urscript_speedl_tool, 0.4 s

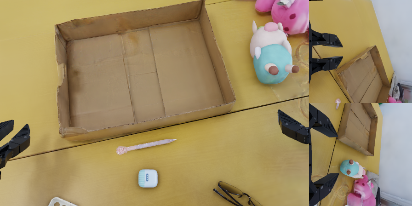R 326 624 304, -37 55 74, 89 -2 46, 108. L -316 641 238, 11 63 77, 96 12 -24, 30. Camera 761, 0 90 43, 100 0 0

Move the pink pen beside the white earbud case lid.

speedl(in_tool([0.000, 0.000, 0.000, 0.00, 0.00, 0.00]), a=5) # right
rq_move(0) # right
speedl(in_tool([0.030, 0.111, 0.001, -0.19, -0.09, 0.42]), a=5) # left
rq_move(189) # left
